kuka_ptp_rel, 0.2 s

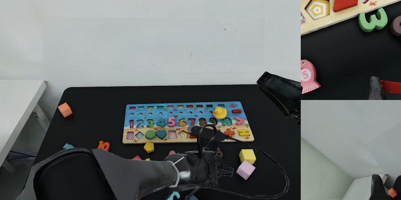R joints -2 64 -24 -54 -60 91, 292 -156 381, 73 67 11, 50 -42 -75, 39. L joints -58 126 -78 45 25 -76, 309 -94 63, 46 -24 -85, -39 -92 5, 40. Camera 26 40 642, 68 2 -73, -3 -100 -5

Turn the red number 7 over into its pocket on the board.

R: PTP_REL {A1 0.39, A2 -0.26, A3 0.38, A4 -0.47, A5 -0.51, A6 0.28}
R: GRIP(39.2)
L: PTP_REL {A1 0.42, A2 -1.55, A3 -2.69, A4 -7.64, A5 4.91, A6 0.45}
L: GRIP(0.0)
